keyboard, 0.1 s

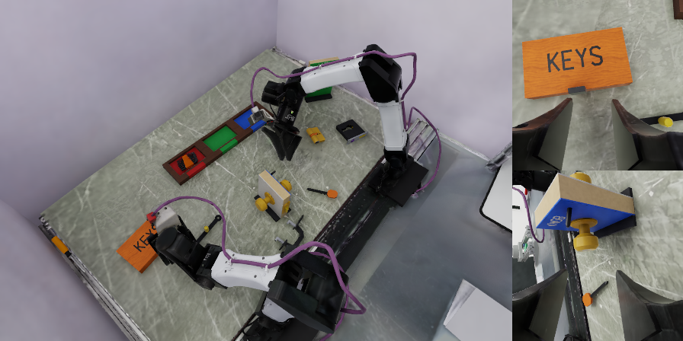R 89 829 588, -36 42 -83, -30 79 53, 57. L -236 846 318, -62 50 61, 71 3 70, 45. Camera 939, 0 84 54, 100 0 0

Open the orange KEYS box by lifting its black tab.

R> x1 L> a2 f1 s1 q1 x1
